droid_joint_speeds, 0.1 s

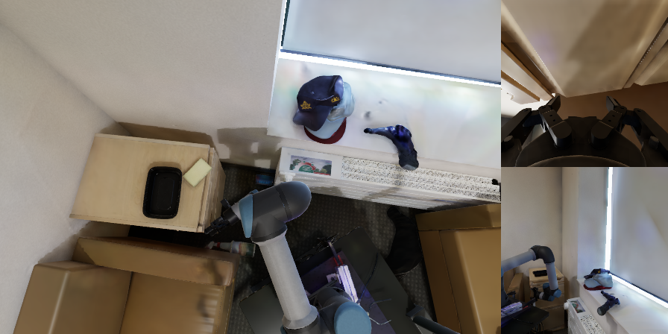R joints -190 -15 94 -90 -15 -70, 496 291 -147, -9 99 -5, -15 -6 -99, 85. Camera 377 134 1226, 21 -12 -97, -51 -86 0

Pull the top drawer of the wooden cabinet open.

[0.00, -0.01, 0.01, 0.00, 0.01, 0.00, 0.00]
